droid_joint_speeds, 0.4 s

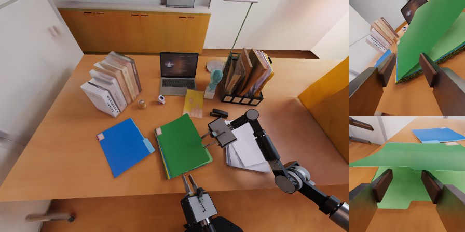R joints 153 -101 -80 -41 46 101 -81, 673 -37 93, -9 85 -53, 99 11 0, 45. L joints -83 -107 165 -104 83 82 -20, 533 100 89, 97 6 -22, -9 -79 -60, 37. Torso joints 498. Base. Camera 483 208 745, 52 -19 -83, -28 -96 4

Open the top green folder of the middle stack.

[0.00, 0.00, 0.00, 0.00, 0.00, 0.00, 0.00, 0.41, 0.08, -0.06, -0.07, 0.22, 0.24, -0.24, 0.08, 0.49, 0.000, 0.000, 0.000, 0.000]
